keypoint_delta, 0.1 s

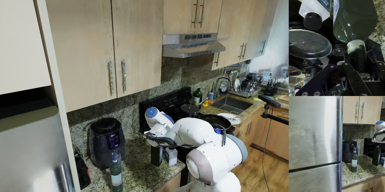R 95 705 1037, 16 79 59, -97 0 26, 31. Camera 1019, 0 38 93, 100 0 0

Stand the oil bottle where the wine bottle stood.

R493485534469498512528498496
